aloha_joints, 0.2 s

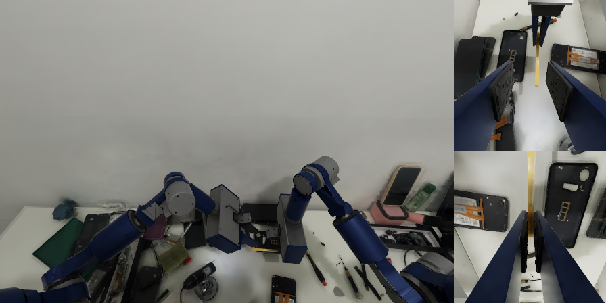R joints -62 87 58 -96 20 118 -49, 418 -167 91, -1 0 -100, 100 -7 -1, 5. L joints -113 -102 145 -90 -33 78 30, 434 -76 138, -1 -64 -77, -100 2 0, 35. Torso joints 600. Base. Camera 116 1 748, 75 0 -66, 0 -100 0
[-1.972, -1.782, 2.527, -1.576, -0.573, 1.368, 0.515, 0.40, -1.077, 1.512, 1.009, -1.681, 0.347, 2.066, -0.851, 0.06, 0.600, 0.000, 0.000, 0.000]

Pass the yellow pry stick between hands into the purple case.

[-1.950, -1.783, 2.529, -1.499, -0.588, 1.304, 0.594, 0.40, -1.077, 1.512, 1.009, -1.681, 0.347, 2.066, -0.851, 0.00, 0.600, 0.000, 0.000, 0.000]
